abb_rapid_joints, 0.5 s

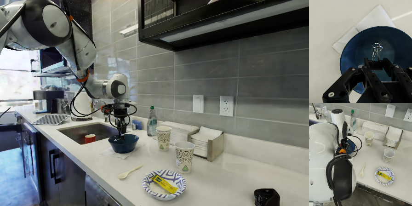R joints 24 24 1 -103 -1 127 47, 593 266 87, 0 0 -100, 37 93 0, 31. Camera 107 -435 359, 73 67 -10, 68 -74 0
MoveAbsJ [23.7,23.8,0.5,-102.6,-0.7,126.5,46.8], vmax, fine, tool0;
g_MoveTo 31.0;

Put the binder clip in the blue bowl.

MoveAbsJ [24.0,29.3,0.7,-100.8,-0.6,130.3,47.3], vmax, fine, tool0;
g_MoveTo 0.0;
